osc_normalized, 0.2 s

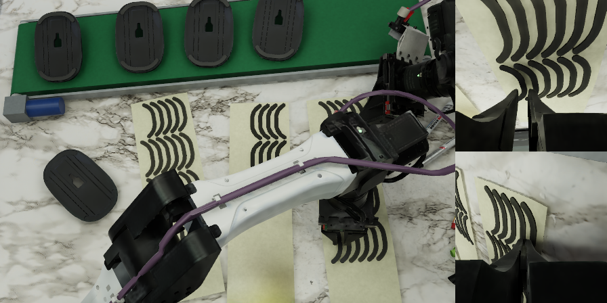R 413 -134 16, 18 67 -72, 13 -75 -65, 0. L 210 -87 25, -1 -4 -100, -5 -100 4, 12. Camera 4 0 852, 38 10 -92, 4 -99 -9

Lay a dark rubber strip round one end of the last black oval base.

[0.000, 0.000, 0.000, 0.000, 0.000, 0.000, 1.00, -0.011, -0.001, -0.008, -0.004, -0.002, -0.001, 0.71]
